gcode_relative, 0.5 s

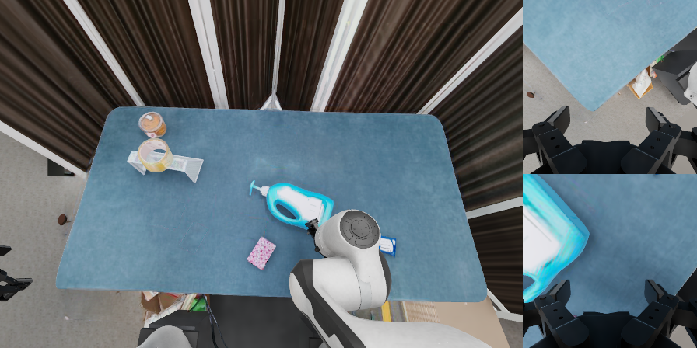R 317 -182 101, 0 -1 -100, -86 -52 1, 85. L 221 501 315, 0 -1 -100, -65 -76 0, 85. Camera 240 -5 870, 36 1 -93, 5 -100 1

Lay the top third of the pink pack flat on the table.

T1 G91 G1 X-16.1 Y117.7 Z-24.6 A0.1 B-0.1 C20.6 S85.0
